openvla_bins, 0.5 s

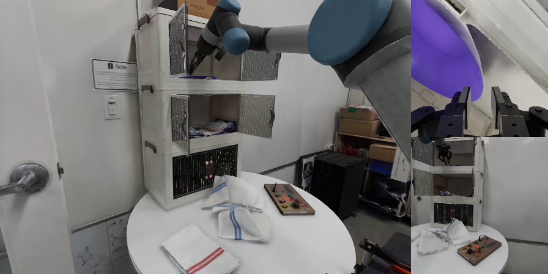R -57 -296 866, -48 49 73, -34 66 -67, 20. Camera 538, 1 -97 -23

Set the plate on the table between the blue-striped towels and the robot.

124 134 135 128 128 128 58
